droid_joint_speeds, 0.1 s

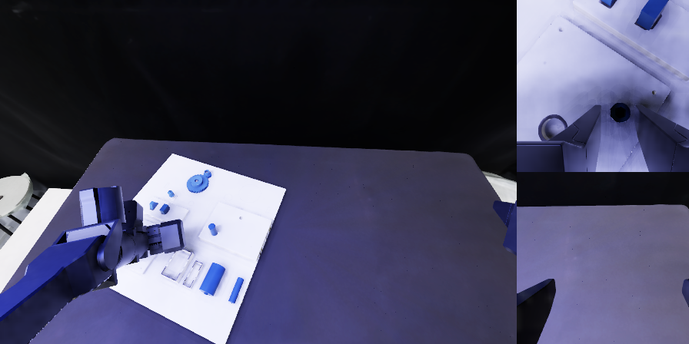R joints 0 70 73 -43 1 1, 354 -253 274, 77 -2 -64, -2 -100 0, 86. L joints 18 96 52 -17 0 0, 366 370 36, 47 15 -87, 31 -95 0, 22. Camera 178 94 543, 62 6 -78, 8 -100 -2

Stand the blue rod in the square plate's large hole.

[0.00, 0.00, 0.00, 0.00, 0.00, 0.00, 0.00, -0.02, -0.17, 0.10, -0.24, -0.04, -0.01, 0.62]
